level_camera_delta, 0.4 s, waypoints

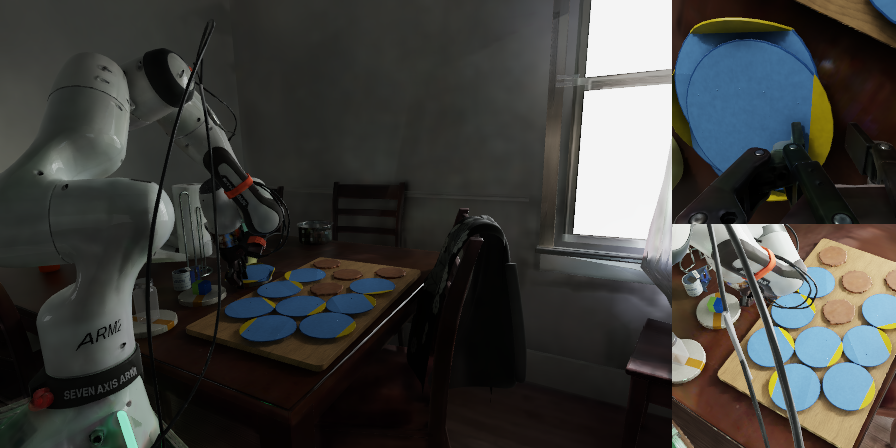R -297 413 1155, 4 89 44, -9 45 -89, 38. Camera 437, -1 21 98, 100 4 0

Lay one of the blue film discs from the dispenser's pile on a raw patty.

R500497500500500500487
